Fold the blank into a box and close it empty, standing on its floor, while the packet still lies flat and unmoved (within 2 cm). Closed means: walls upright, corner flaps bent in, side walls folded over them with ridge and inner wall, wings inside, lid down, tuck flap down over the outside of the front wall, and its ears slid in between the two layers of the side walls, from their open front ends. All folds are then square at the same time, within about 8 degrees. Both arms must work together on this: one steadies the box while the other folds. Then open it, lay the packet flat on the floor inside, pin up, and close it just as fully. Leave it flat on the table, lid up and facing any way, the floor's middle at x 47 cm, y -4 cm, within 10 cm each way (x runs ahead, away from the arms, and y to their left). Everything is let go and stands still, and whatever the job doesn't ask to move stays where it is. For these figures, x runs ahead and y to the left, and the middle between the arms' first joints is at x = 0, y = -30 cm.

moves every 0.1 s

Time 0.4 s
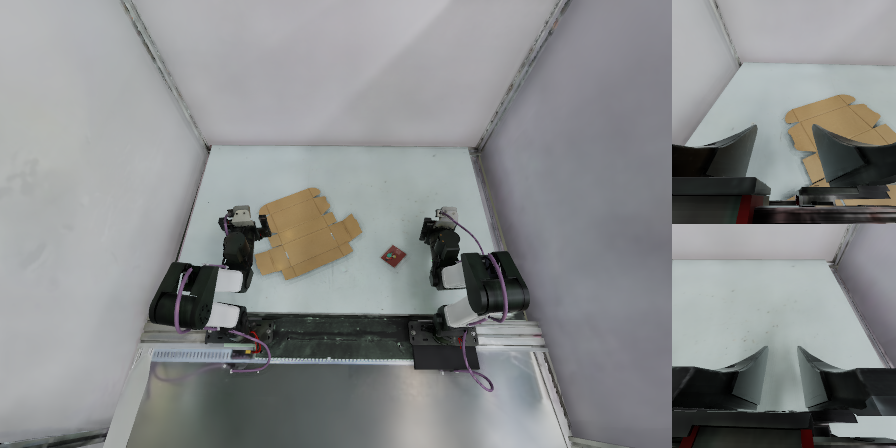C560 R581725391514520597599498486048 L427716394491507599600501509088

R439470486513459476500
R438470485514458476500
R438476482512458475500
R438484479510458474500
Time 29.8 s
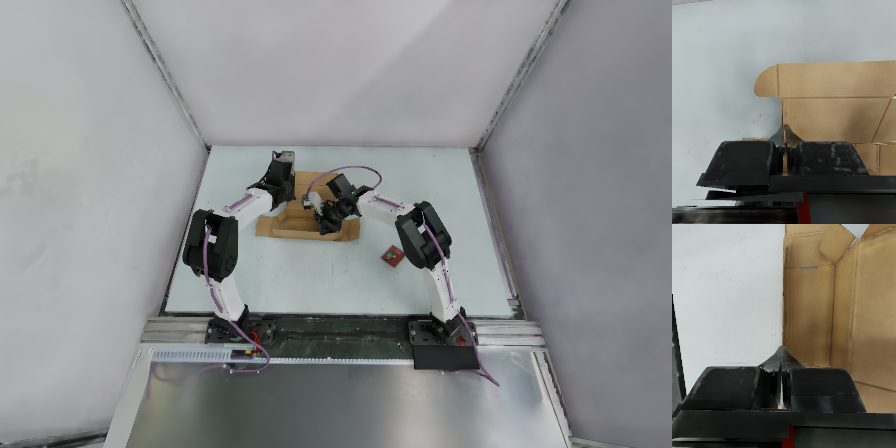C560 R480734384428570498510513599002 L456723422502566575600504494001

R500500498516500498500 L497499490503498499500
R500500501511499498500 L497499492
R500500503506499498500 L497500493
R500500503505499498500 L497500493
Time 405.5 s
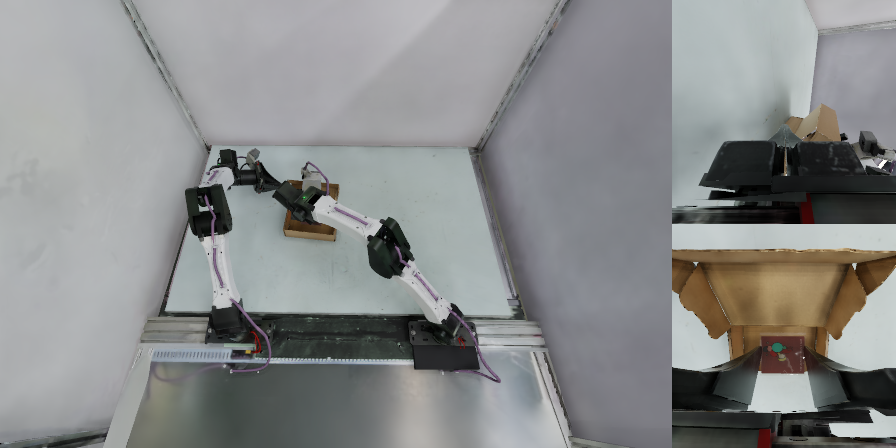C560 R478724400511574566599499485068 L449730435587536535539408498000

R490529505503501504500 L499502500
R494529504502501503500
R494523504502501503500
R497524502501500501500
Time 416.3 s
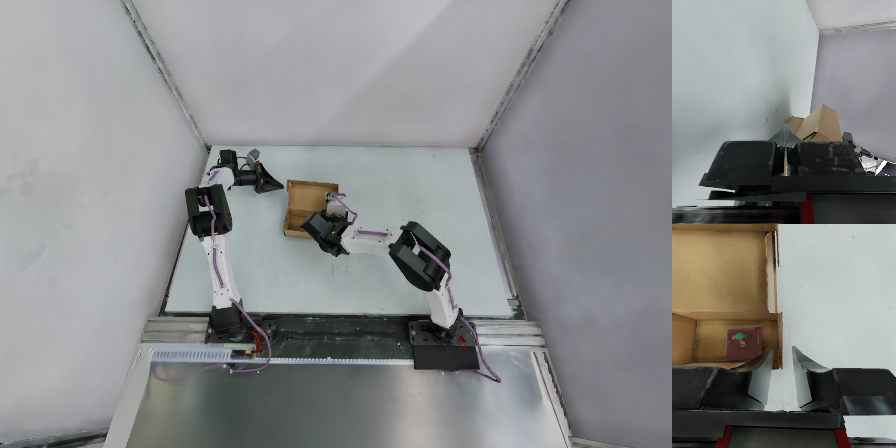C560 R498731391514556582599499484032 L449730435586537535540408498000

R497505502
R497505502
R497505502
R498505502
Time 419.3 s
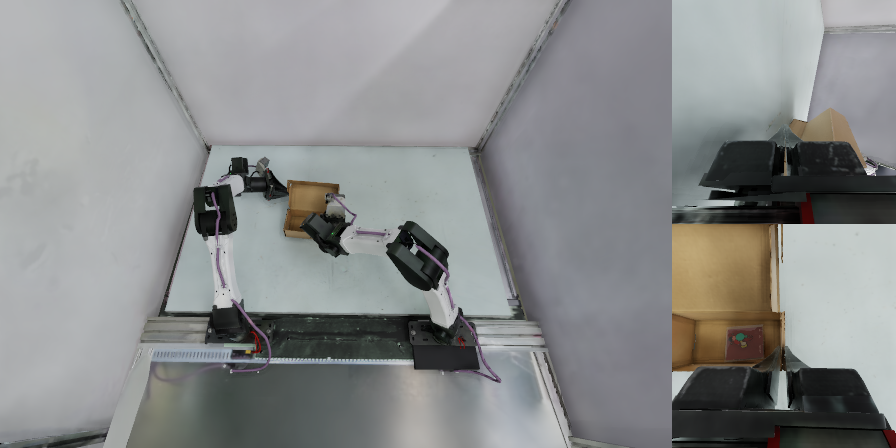C560 R498732392513556582599499484008 L458737432587537533538408505000

L534471501508501502500
L522470490504502503500
L510472479499503503500
L505469475495508506500
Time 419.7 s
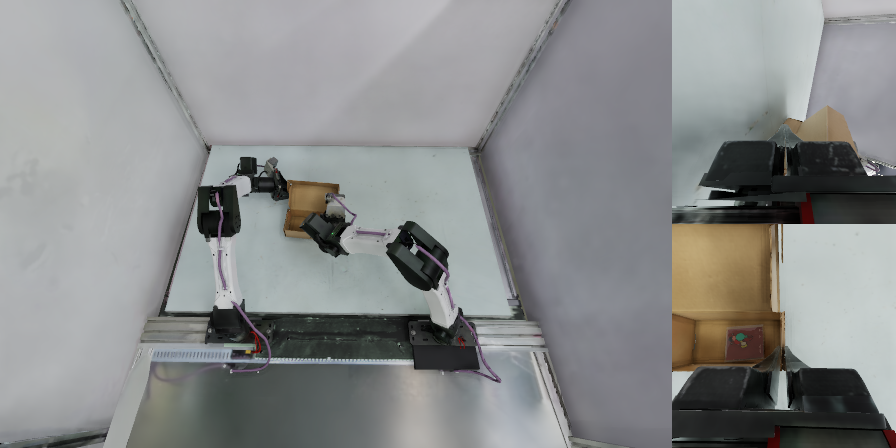C560 R498732392513556582599499484008 L465734428587539529539408506000

L506466474492513508500
L509458472493518510500
L513455466494522511500
L515467454489523511500
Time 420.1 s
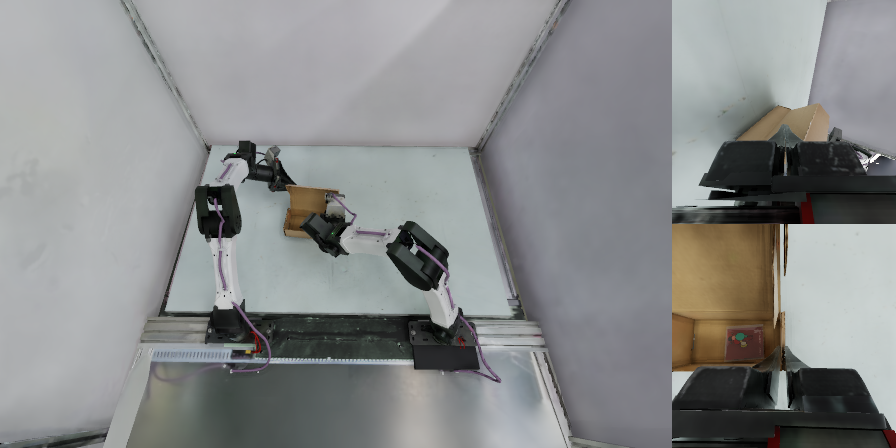C560 R498732392513556582599500484008 L466721426587545520545411501000

L516479447485524511500
L517488454488522510500
R499500498 L519490464493520508500
R498500498 L518492472496515505500
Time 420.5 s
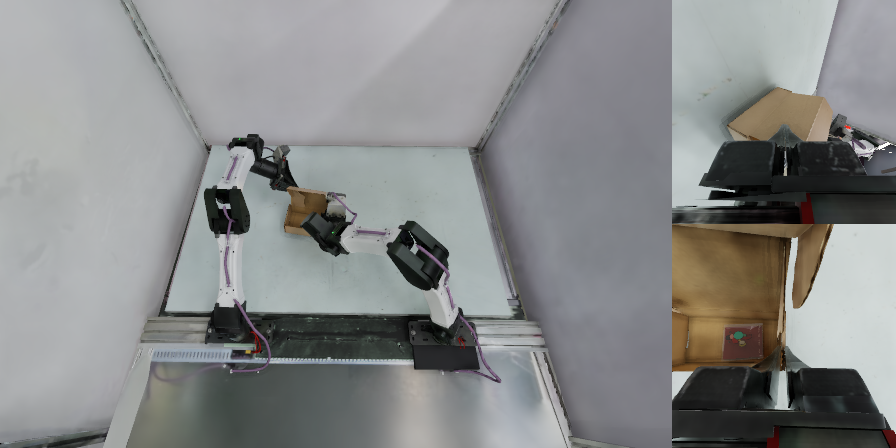C560 R498732392514556582599500483009 L469716417584555500555416496000

R498500498 L515494476498510503500
R498500499 L512495477499506501500
R498500499 L508495480499504500500
L503488485503502500500
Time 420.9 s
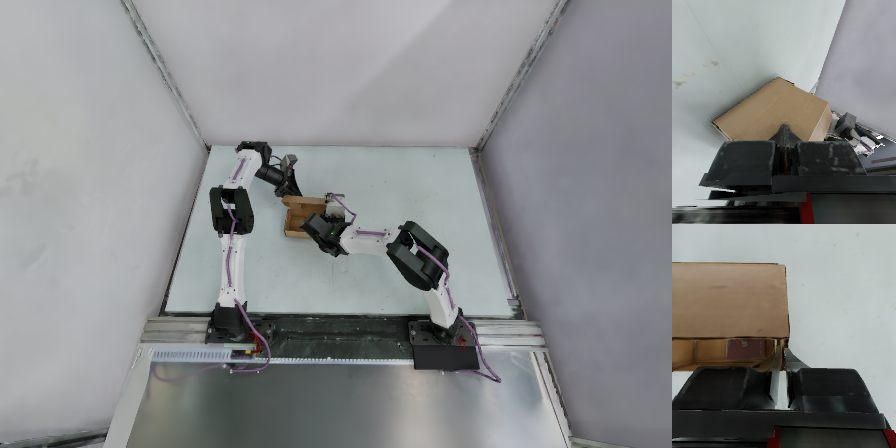C560 R498732392513556582599499485008 L472721411583555491556417501000

L502479491507502500500
L502477491506502500500
L502479492505502500500
L502483493504502500500
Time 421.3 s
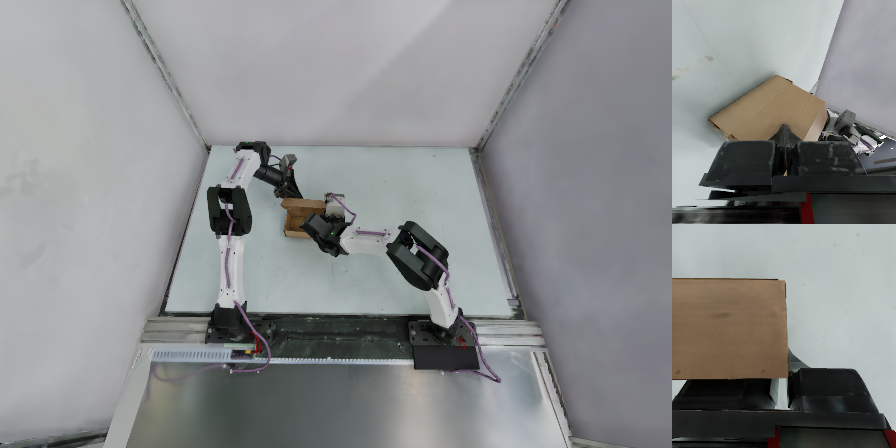C560 R498732392513556582599499485008 L472719409583555492556417499000

L502485494504502500500
L502484496505502500500
L502483496505502500500
L502483496505502500500
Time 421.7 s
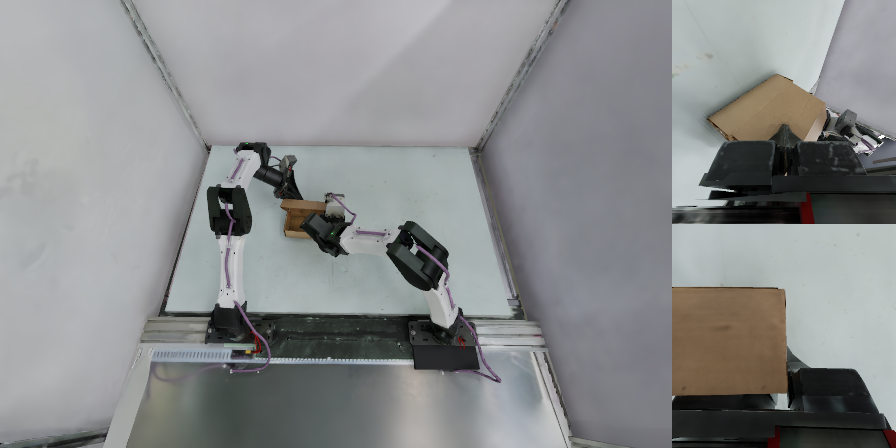C560 R498732392513556582599499485008 L472719408583555491556417500000

L502483496505502500500
L502484496505502500500
L502489497503501500500
L502496497
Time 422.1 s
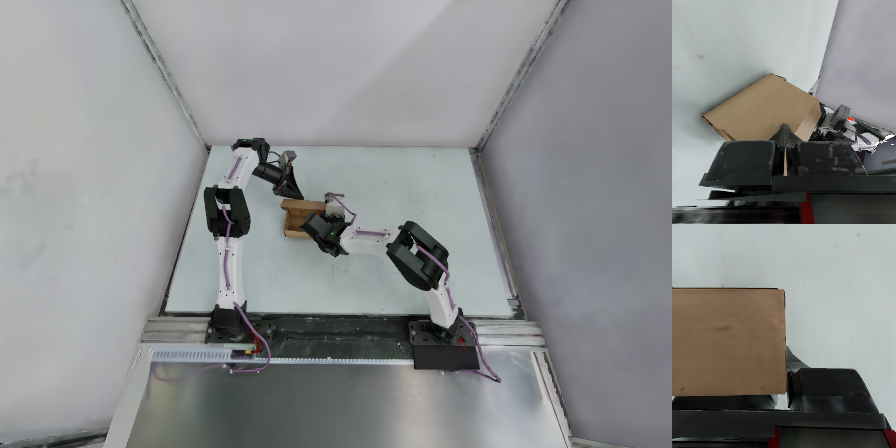C560 R497732392513556582599500485008 L472714408583555493555417495000

L501503498
L500506499
L499505500
L499504500
L499504500
L499504501
L499504500
L499504501
L500504500
L500504500
L499504500
L499503501
L500503501
L500503501
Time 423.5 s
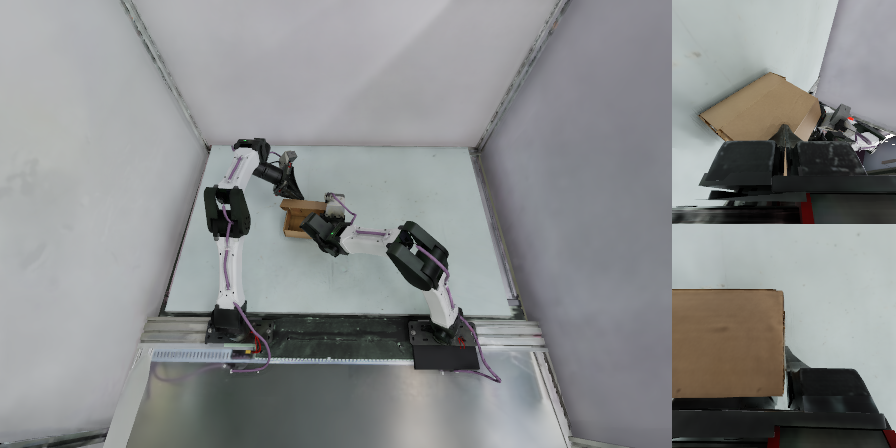C560 R497732392513556582599500485008 L473714407583555493555417495000

L500503501
hold
hold
hold
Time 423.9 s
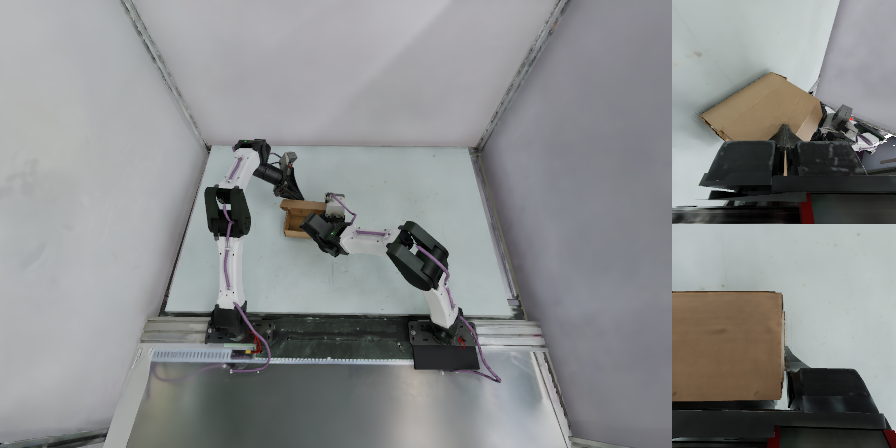C560 R497732392513556582599500485008 L473715407583556492555417496000

hold
hold
R501500500500501500515
R501500500500501500515
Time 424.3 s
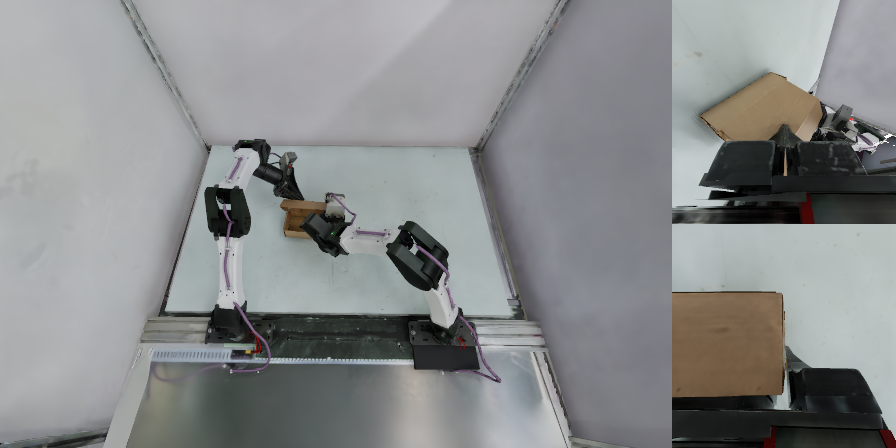C560 R497732392513556582599500484016 L473715407583556492555417496000

R501500500500500500512
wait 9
R502495490499501499500
R504491483498502498500
R507489480498503497500
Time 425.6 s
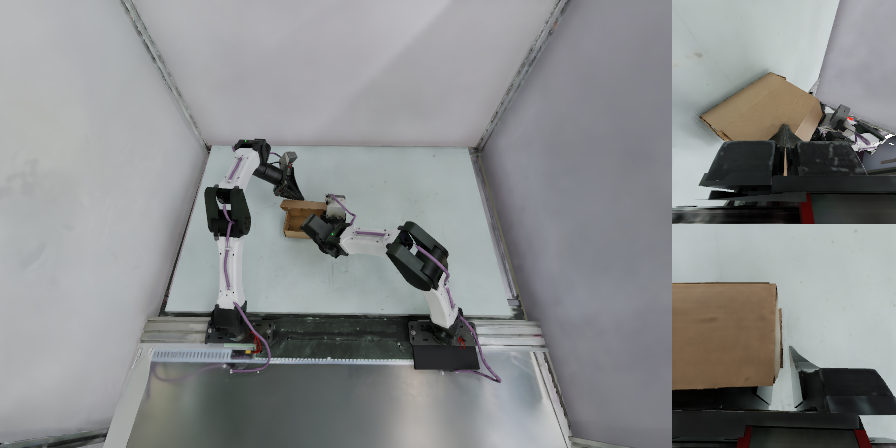C560 R498733391514557581599499484022 L473715408583556492555417496000

R499477475500501500500
R492463474503500503500
R492464481504500504500
R495470489504501504500
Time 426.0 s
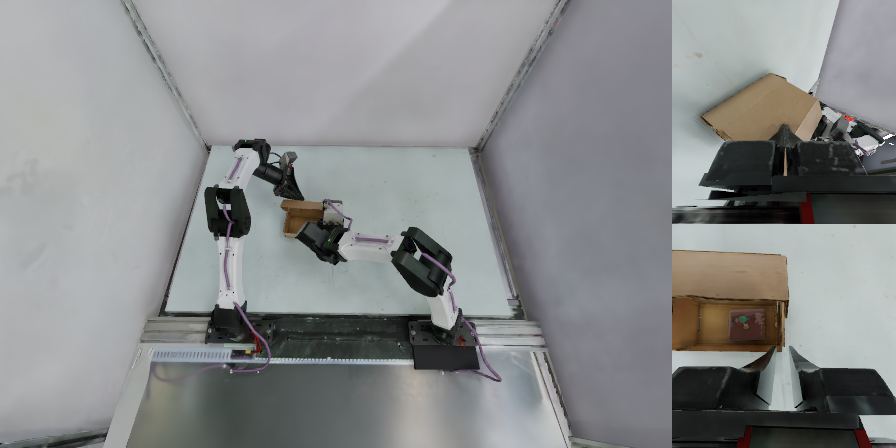C560 R496729382513557581599497486022 L473715408583556492555417496000

R499480498503502503500
R501486502502503502500
R501486502502503502500
R500485503503503502500
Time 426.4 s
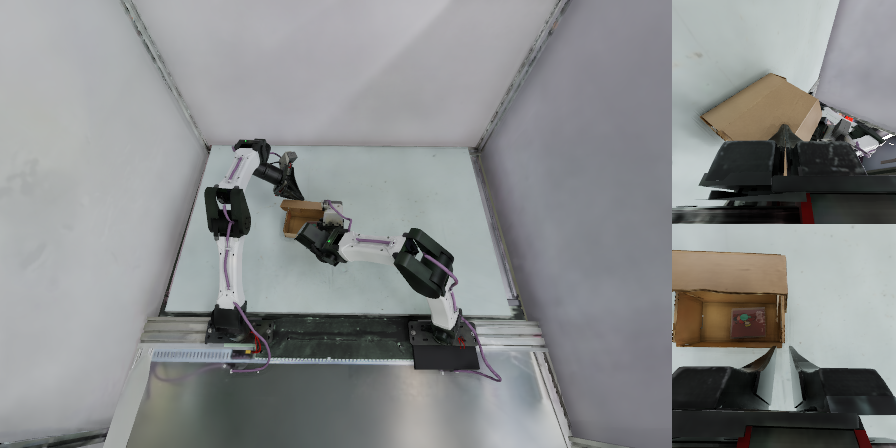C560 R497728381513558581599497486022 L473715408583556492555417496000

R498486503503502502500
R498487503503501503500
R499490502
R499494501
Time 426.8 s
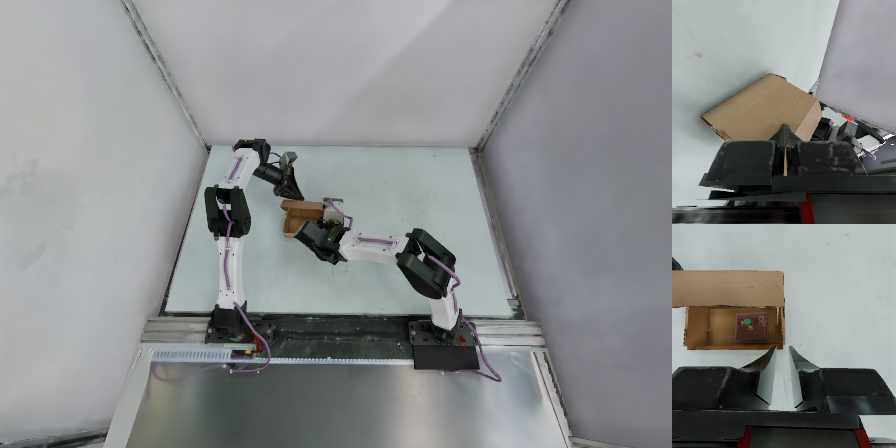C560 R496724382513556582599500484022 L473715408583556492555417496000

hold
R500503500
R500504500
R499504500
R499504500
R499504500
R500504500
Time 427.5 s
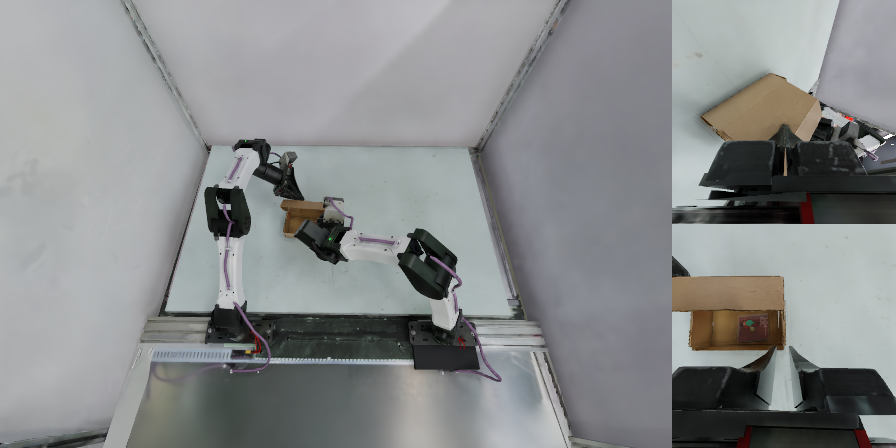C560 R496723382513555582599501484022 L473715408583556492555417496000

R500504500
R501504499
R501504499
R501504499
R501504499
R501504498
R501504499
R501504499
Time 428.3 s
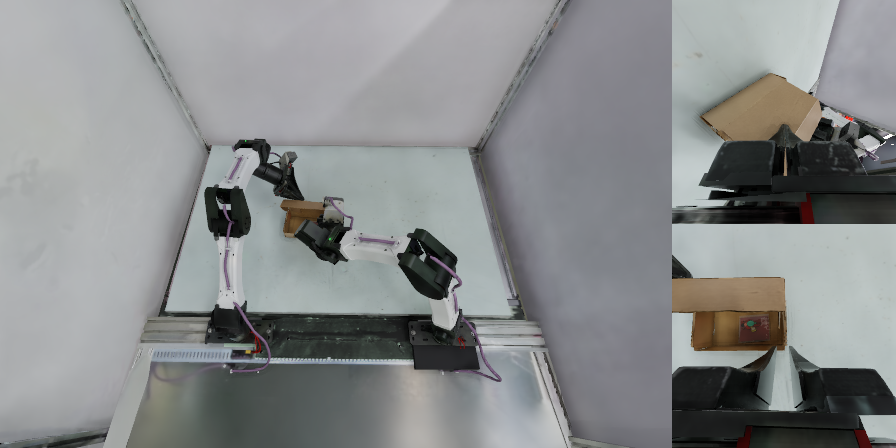C560 R496723382512555583599502484022 L473715408583556492555417496000

R484482500516501498478
R466460501533501498478
R459463511536501496488
R458472520532500495500
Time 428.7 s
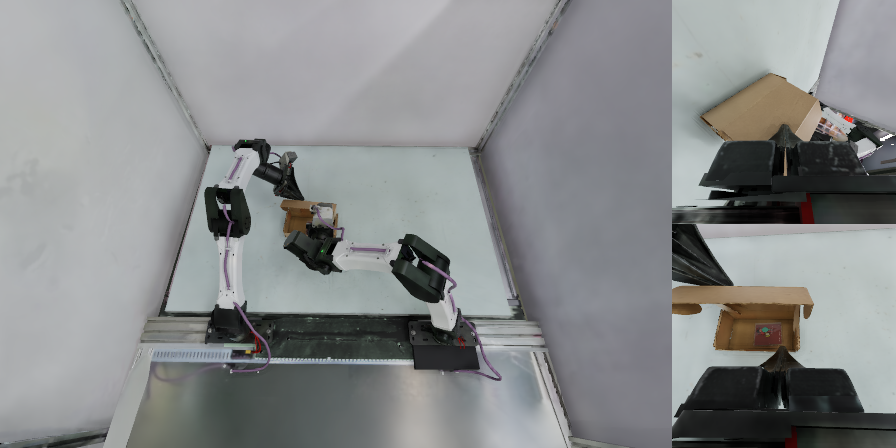C560 R487718381510535593599501488000 L473715408583556492555417496000

R477482524521503497500
R490483523514505499500
R496478515509504503500
R496478510507503504500
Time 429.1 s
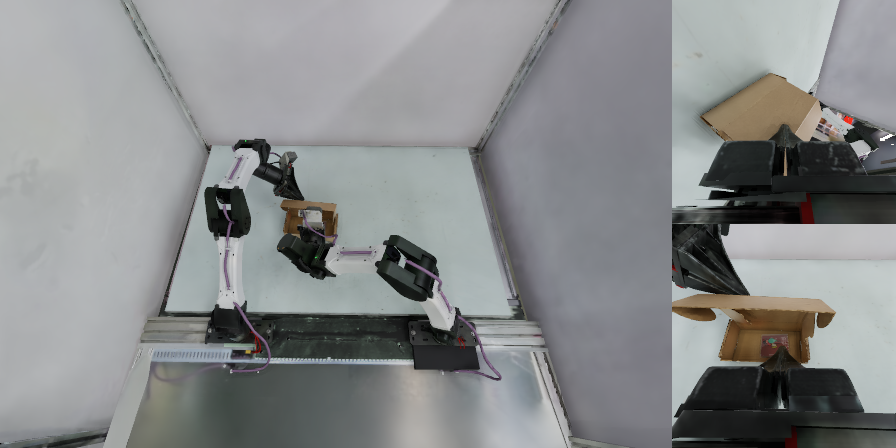C560 R483717385513524596599498488000 L473715408583556492555417496000

R496484507505502503500
R497486506503502503500
R498489505502502503500
R499493503
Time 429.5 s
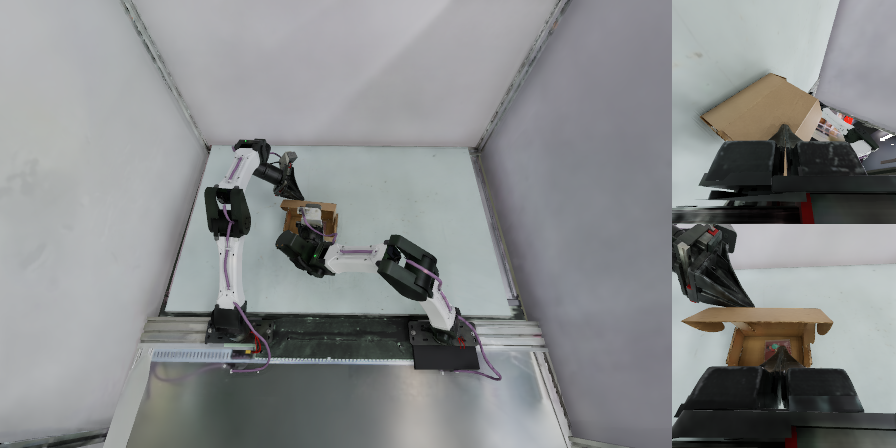C560 R482713387514521597599501486000 L473715408583556492555417496000

hold
hold
R500502499
R500502499
R500502499
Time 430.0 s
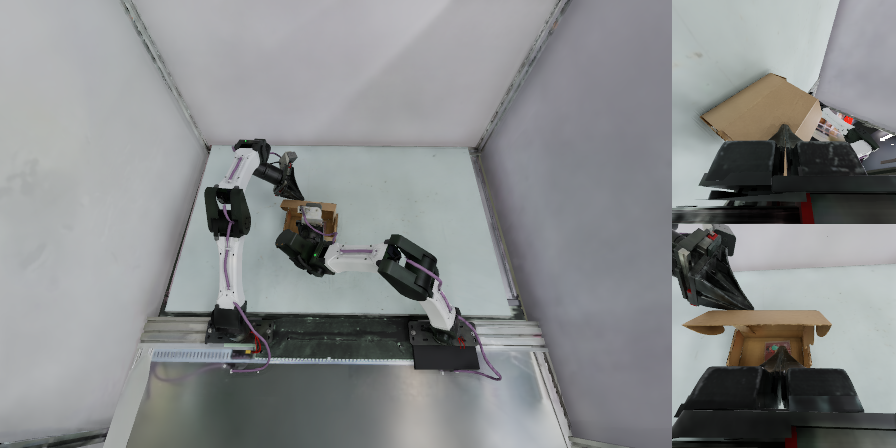C560 R482713387514520597599502485000 L473715408583556492555417496000

hold
hold
hold
hold
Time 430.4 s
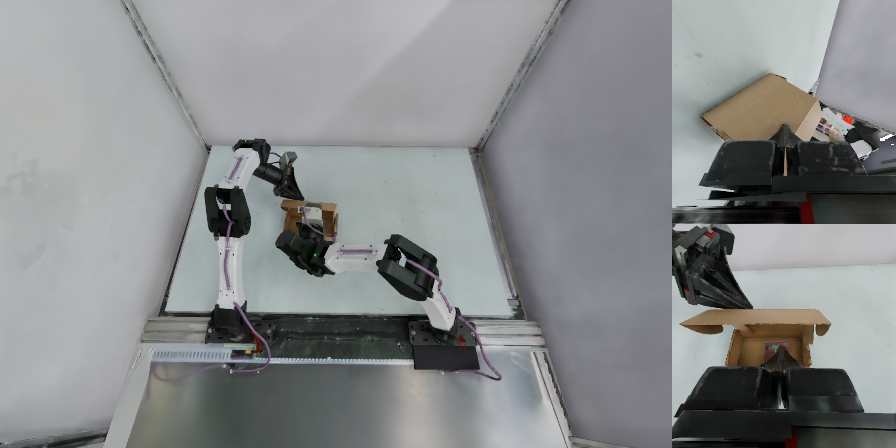C560 R483713387514521597599501485000 L473715408583556492555417496000

R490490508499499498500
R480481517498498495500
R477475518499498497500
R482480514498498496500
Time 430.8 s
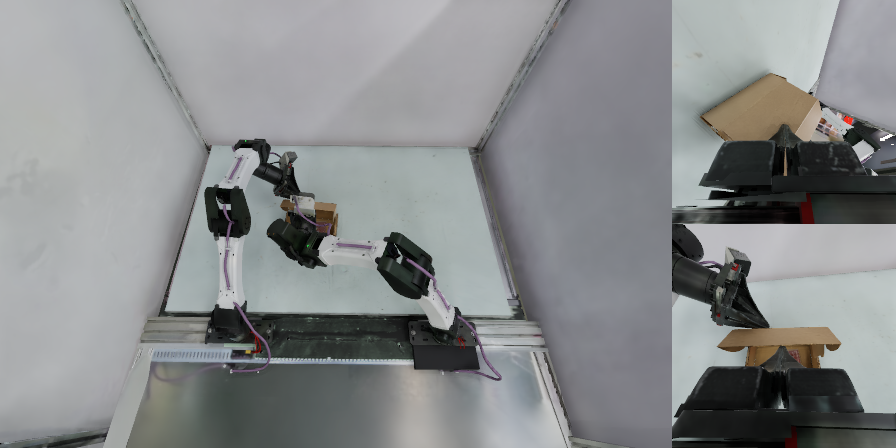C560 R477704391514519597599506484000 L473715408583556492555417496000

R492492509497497494500
R495496508497497494500
R499498511497497494500
R500497515497497495500
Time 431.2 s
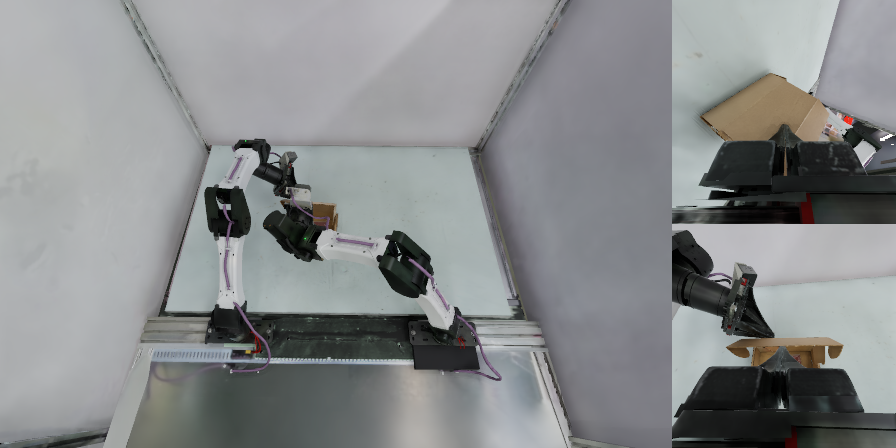C560 R475699394514519597599504485000 L473715408583556492555417496000

R500499514497498496500
R499502512497498497500
R498505509498498497500
R498507508498497497500
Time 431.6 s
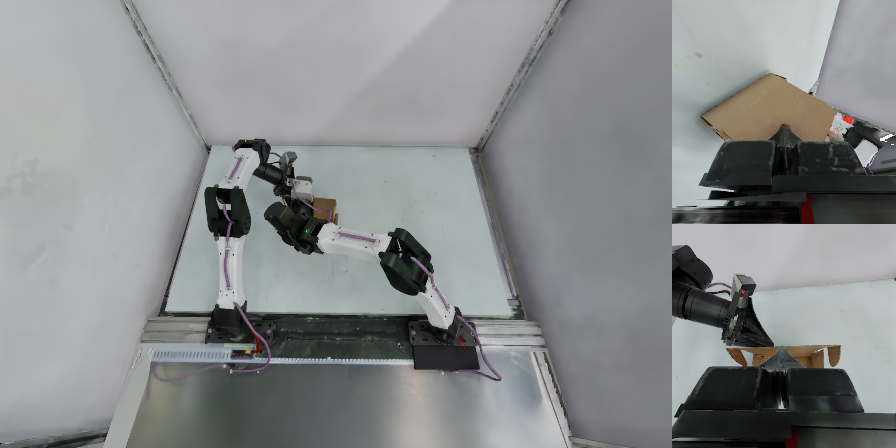C560 R476696398515519597599505484000 L473715408583556492555417496000

R498508507498497497500
R497507505498497498500
R496507504498497499500
R494507502499497499500
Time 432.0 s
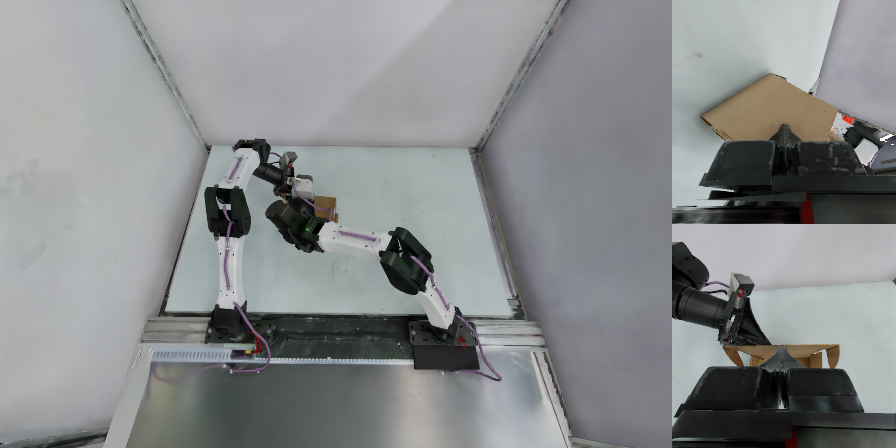C560 R477696399515520597599503484000 L473715408583556492555417496000

R494506502499497499500
R495506502
R495506502
R497504502
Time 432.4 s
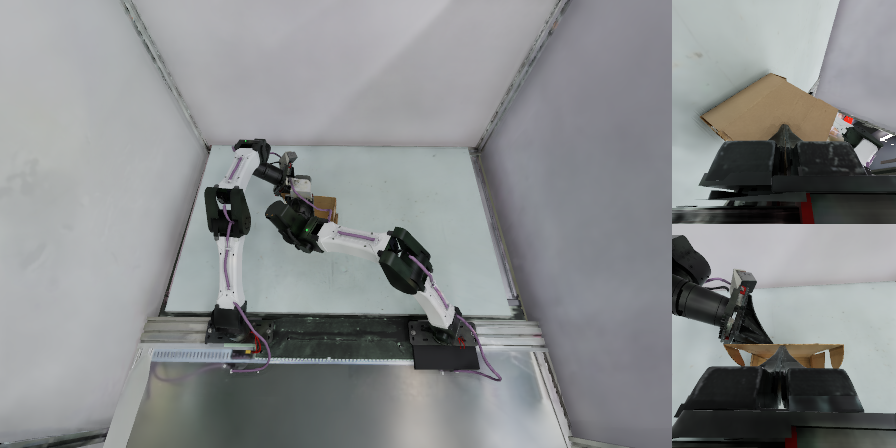C560 R476697399514520597599502486000 L473715408583556492555417496000

R498502501
hold
hold
hold
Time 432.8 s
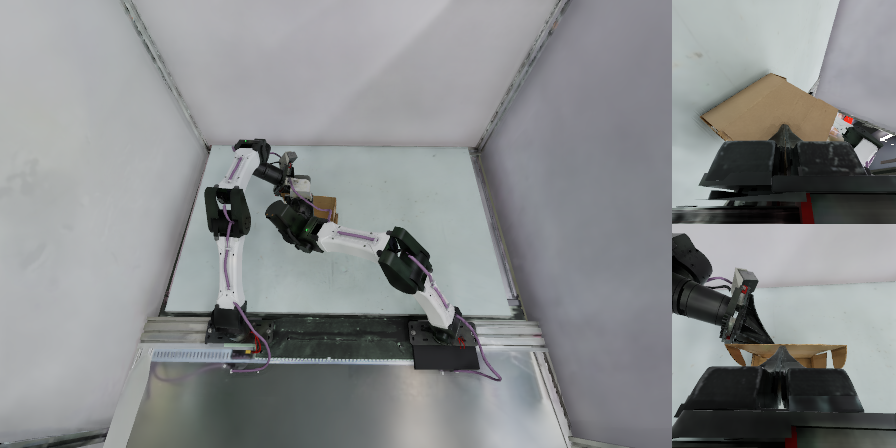C560 R475698399513520597599502487000 L473715408583556492555417496000

R490493489502498504500
R480486478505495508500
R469496473510483506540
R463509471515471502540
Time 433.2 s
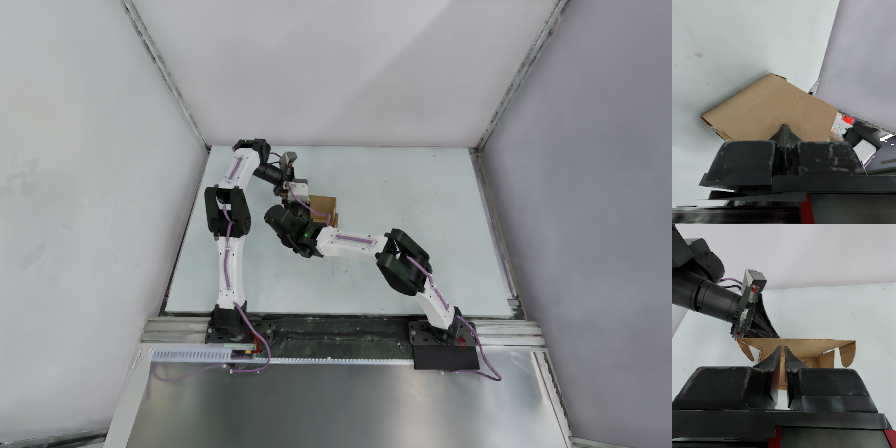C560 R471701396506517598600504494023 L473715408583556492555417496000

R462530468514461495540
R458531472513457494516
R464518486510454496511
R471515497506453495500
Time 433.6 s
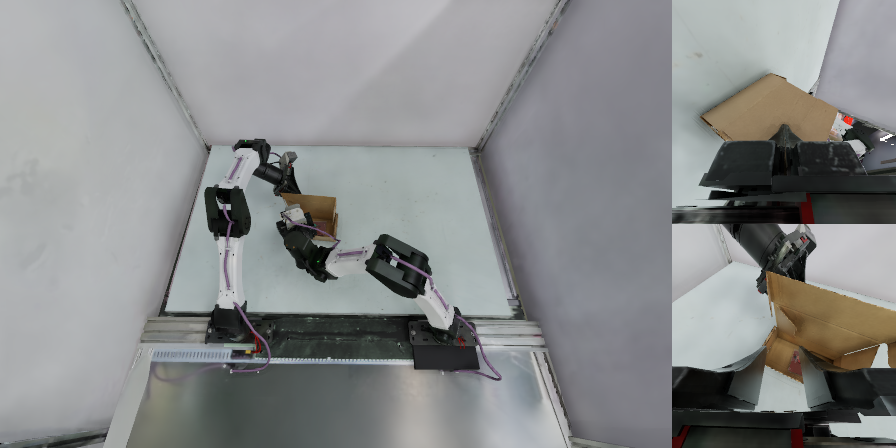C560 R463716389469513594594493532053 L473715408583556492555417496000

R492518513502462494500
R510517529501472494500
R509508521501482497500
R500502505501487499500
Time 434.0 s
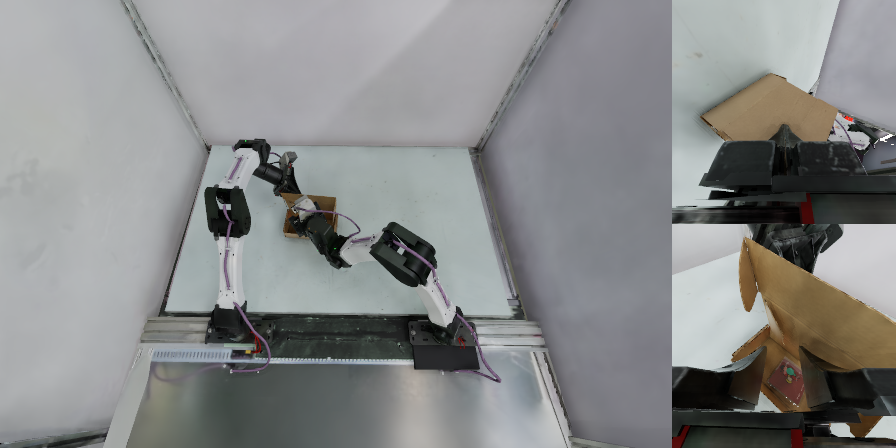C560 R467722400451517586585487551053 L473715408583556493555417496000

R491499491501490501500
R487498485501491501500
R491499487500494501500
R494499489500496501500
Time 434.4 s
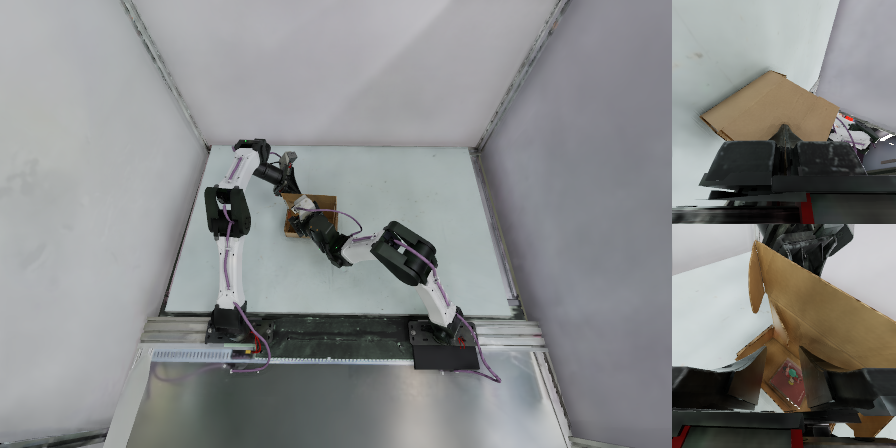C560 R465722398446517582582487556053 L473715408583556493555417496000

R495499491
R497497495
R499495499
R501495501
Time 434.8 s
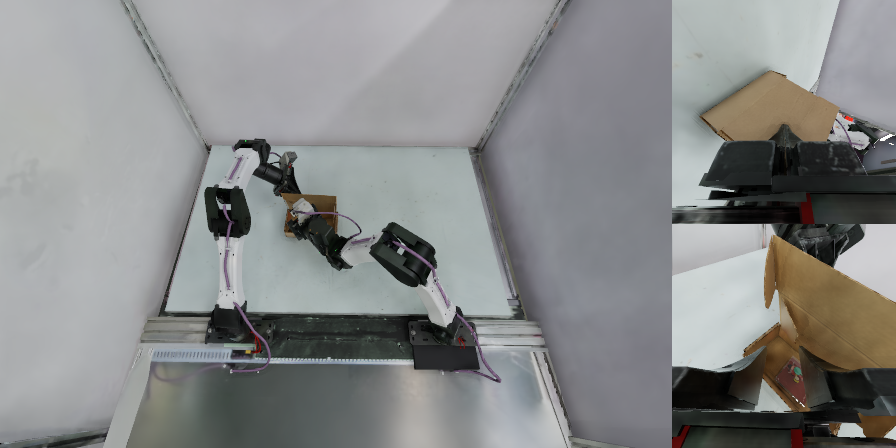C560 R464722396444517581580487558053 L473715408583556493555417496000

R502496501
R501496502
R501496502
R501495502
R501495502
R501496501
R500496501
R500496501
R500496501
R500496501
R499496500
R500497500
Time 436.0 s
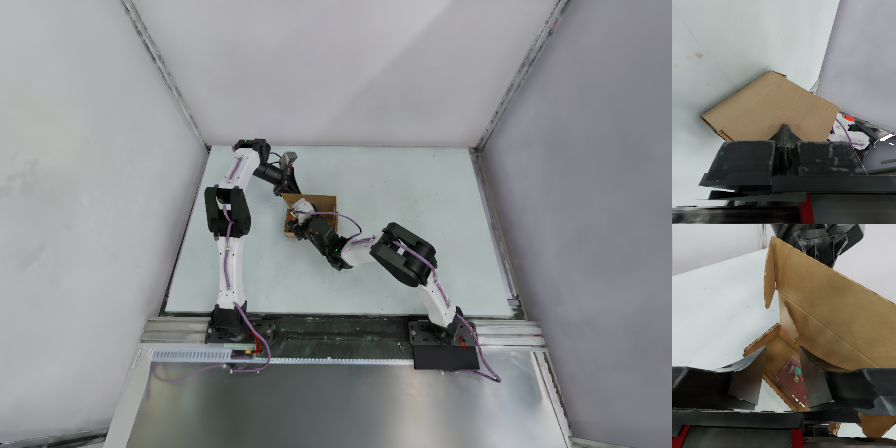C560 R464722396444517581580487558053 L473715408583556493555417496000

R499497500
hold
hold
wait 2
R495501508
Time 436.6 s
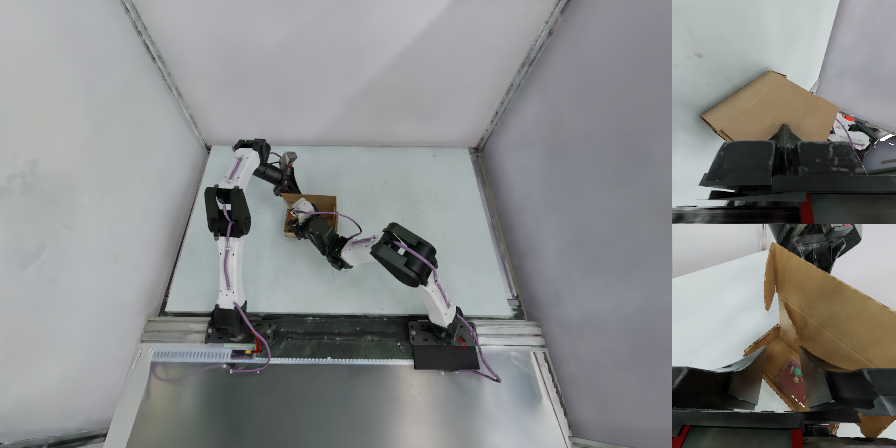C560 R464721396444516581580487558053 L473715408583556493555417496000

R490502515499500498500
R484500515
R481506513499501499500
R487520507498502497500
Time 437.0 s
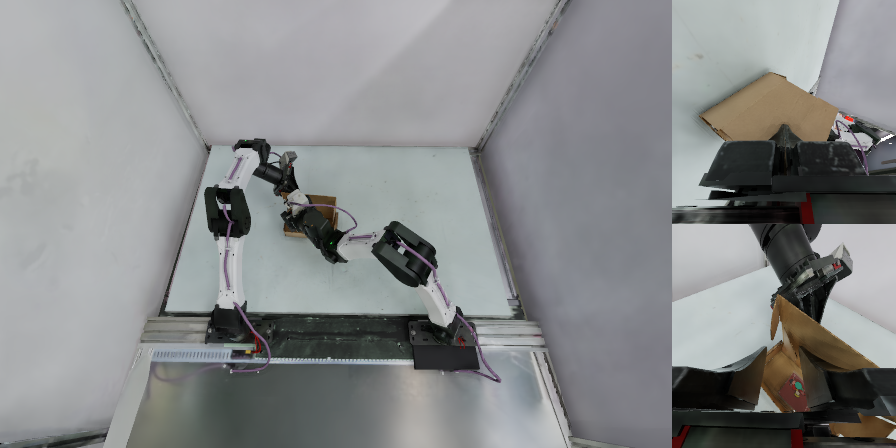C560 R459713399443512581580489558053 L473715408583556493555417495000

R491530504497504495500
R497529502497509496500
R500525501497513498500
R498525499498518499500
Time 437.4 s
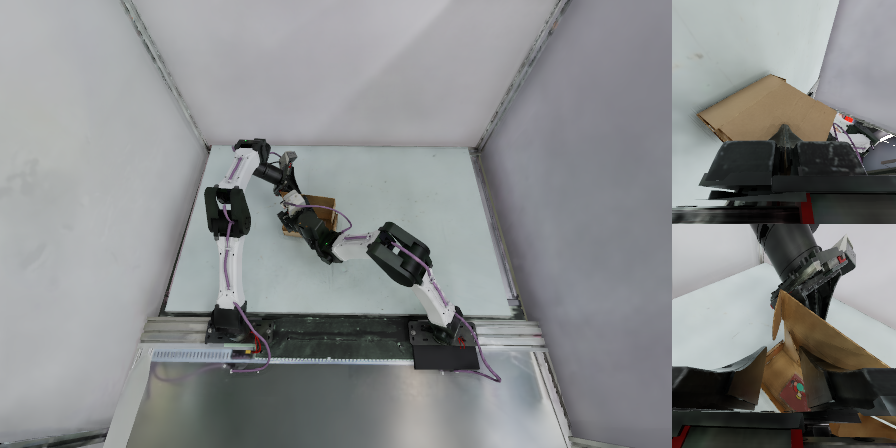C560 R458715400448512585584489553053 L473715408583556493555417496000

R496527497497521500500
R492528496497522500500
R493530496497522499500
R498528499497518498500
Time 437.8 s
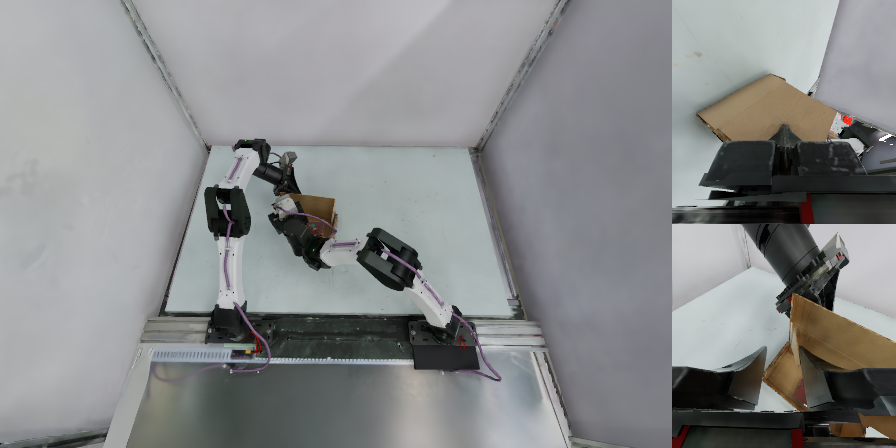C560 R453715398462510592592493539053 L473715407583556492555417496000

R501527500497513498500
R502526501498509497500
R498525501498507498500
R494524499498505497500
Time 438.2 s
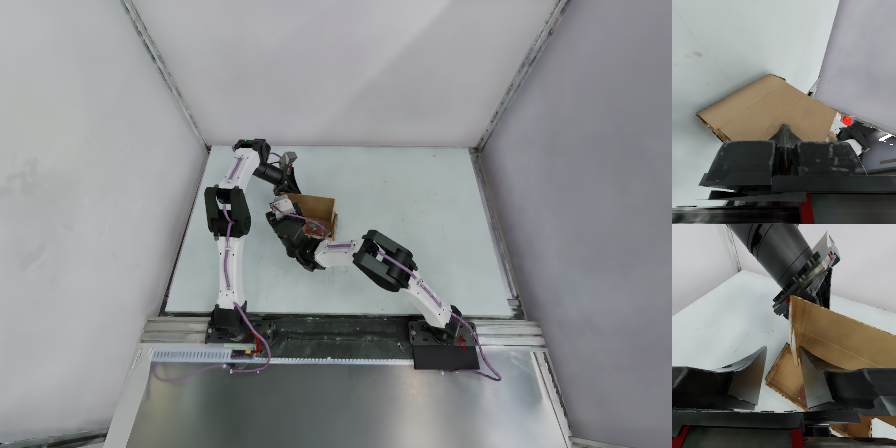C560 R453715399470509595595494531053 L473715408583556492555417496000

R491526497498504497500
R491526496498503497500
R494526497498503497500
R498528497497503496500
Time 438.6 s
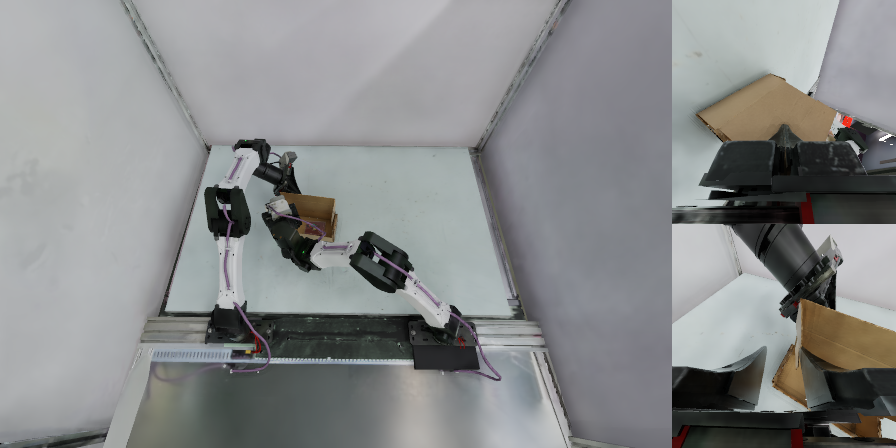C560 R450715398471508595596496529053 L473715408583556492555417496000

R500528498497502496500
R500527498497502495500
R499527498498501495500
R499526498498501495500
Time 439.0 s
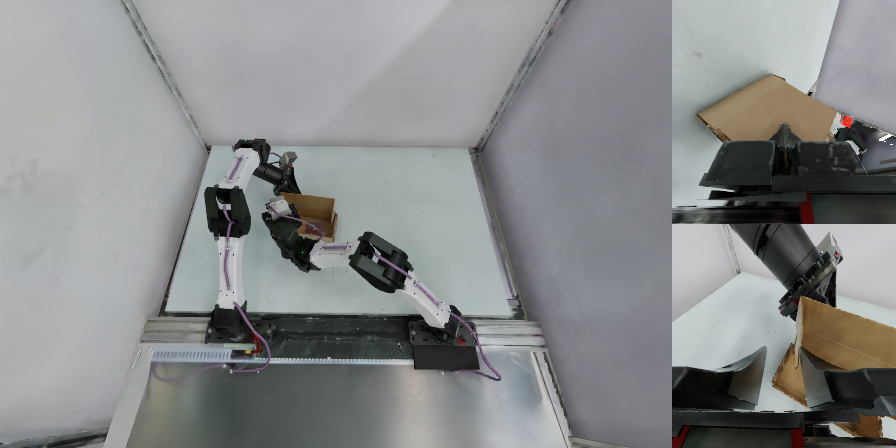C560 R451715399472509596596496528053 L473715408583556492555417496000

R499525498498501496500
R500517498498501497500
R500505499
R500495501
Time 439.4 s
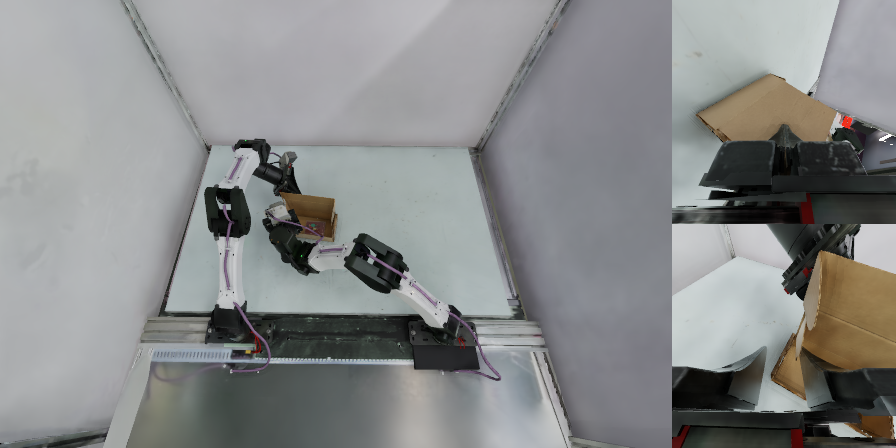C560 R451723398473513596596491528053 L473715408583556492555417496000

R499493501
R500494501
R500496501
R500496500
R500496500
R500496500
R500496501
R500496500
R500497500
R500497500
R500497500
R500497501
R500497500
R500497500
R500497500
R507493490501501502500
R513489480502502503500
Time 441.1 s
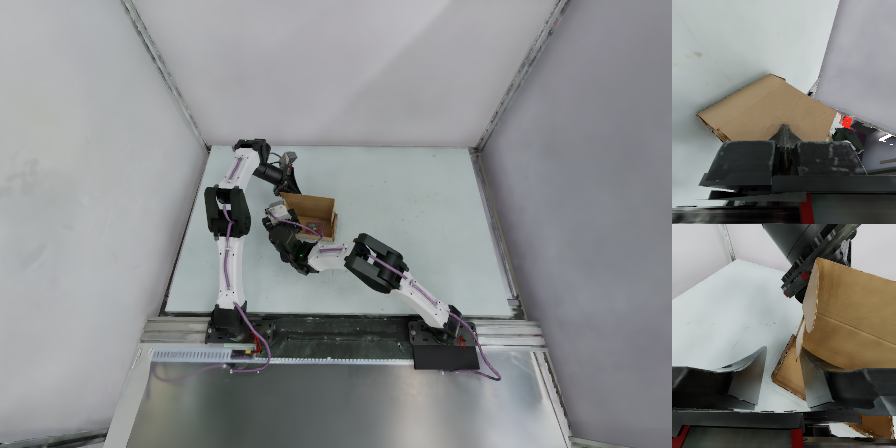C560 R451723397474513596596492527053 L473715408583556492555417496000

R526495466498504502500
R534501456495507501500
R554509456489517502492 L488491508
R571519459484526501492 L476483516
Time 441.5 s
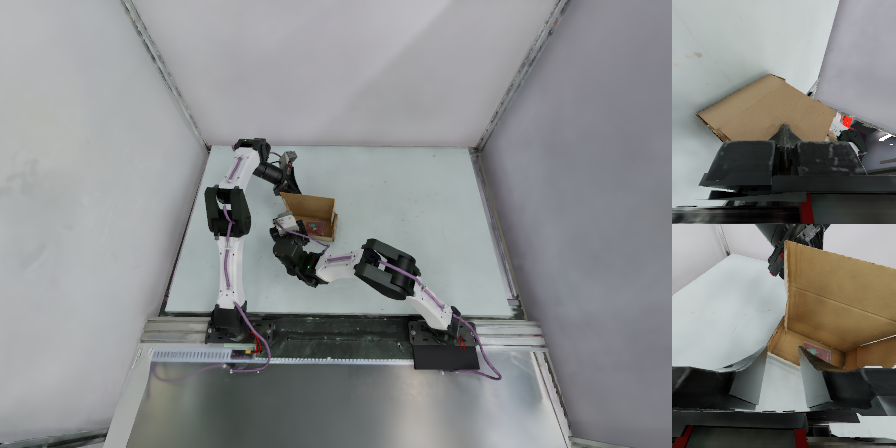C560 R460721385480517596598496521049 L472714409583556493555417495000

R577518466482530502493 L464476517504499502500
R577515470482531503500 L454475507506497504500
R566523478485525501500 L450474496505496505500
R557532485487520499500 L452468497510496506500
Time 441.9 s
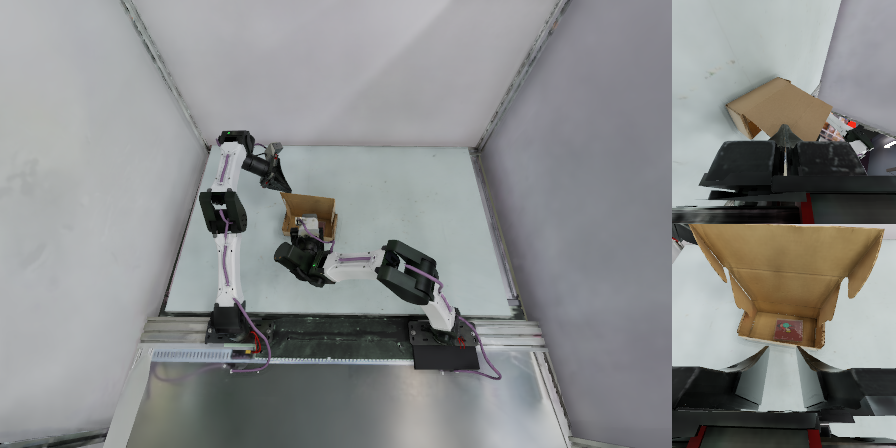C560 R477721377502532595600506496045 L460711414581558500558419495000

R548537493489516496500 L457466491523493511500
R546537499491514494500 L460467483534489516500
R536530500493510494500 L462471479544485520500
R528525501495507493500 L460470496557482523500
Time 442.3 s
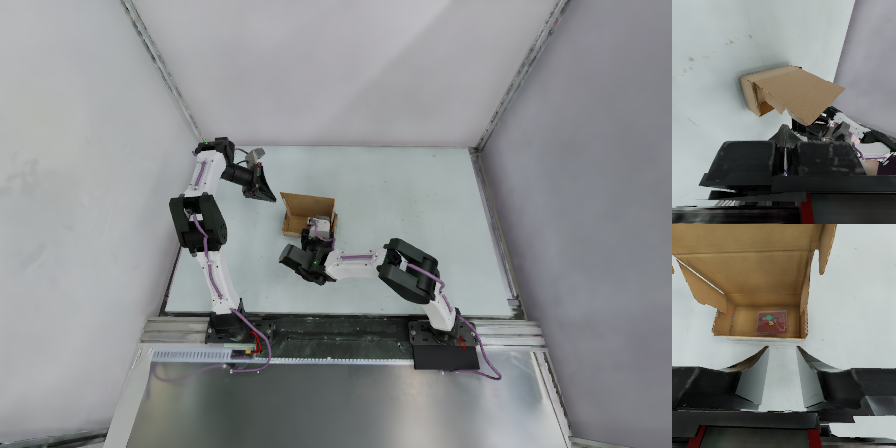C560 R485726376510538592599507486045 L450707402575566512567426491000

R521522499496504493500 L471480503562479524527
R517520497497502493500 L481492500560477525527
R515519498497501493500 L491496493559475525523
R515519498497501492500 L495487493561474525500
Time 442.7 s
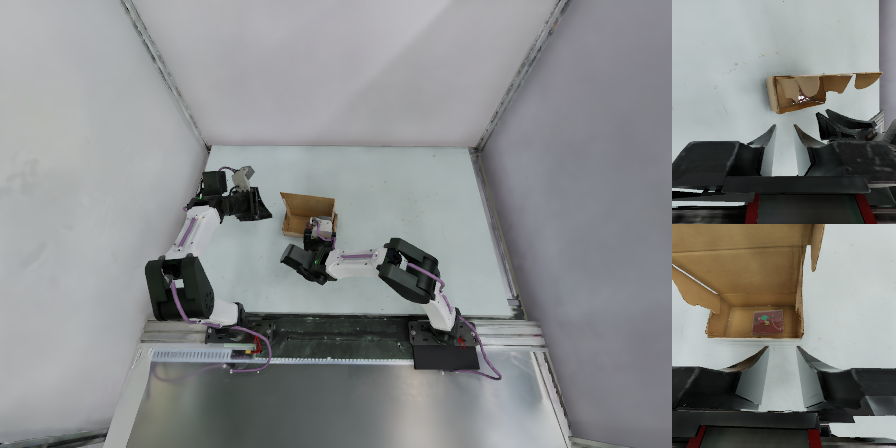C560 R487727376513539591598507483045 L445710388550563559587458473027

R513517498497501493500 L505477508559476522526
R510513499498501494500 L511474521554477518526
R506511500499500496500 L516476527548477514519
R504509500499500497500 L517481523544476512500
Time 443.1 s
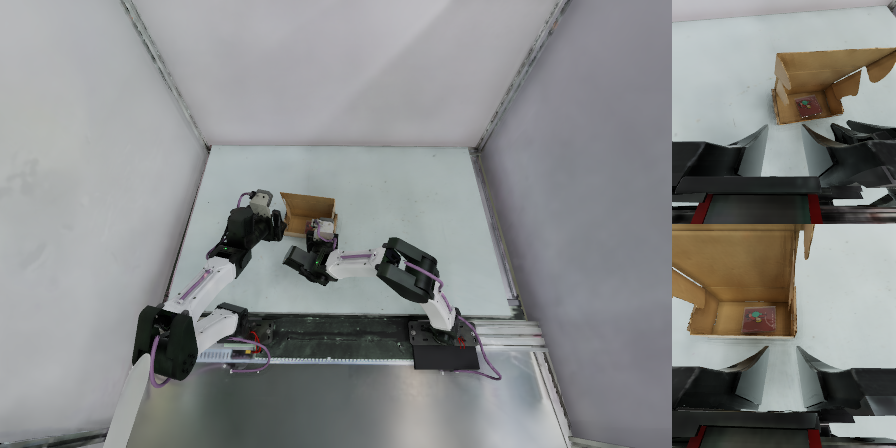C560 R490731376516540590598501482045 L454713385532541586595491469052

R502505500 L504475520535478506500
L493467521527481501500
R498498501 L485461521521485497500
R497498501 L486467516516489497500
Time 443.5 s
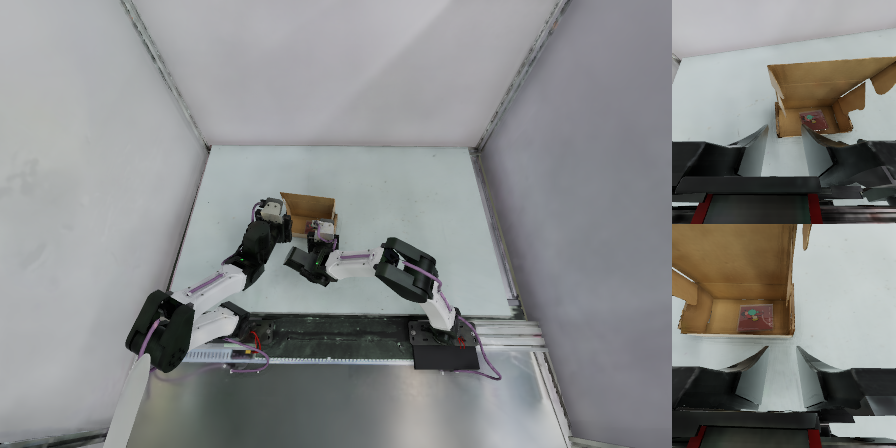C560 R490732376516541590598500482045 L456711388520525595598501479052

R497498501 L491477510511493498500
R497498501 L493483507508495499500
R498498501 L495487506506496499500
R498498501 L497491504504498499500
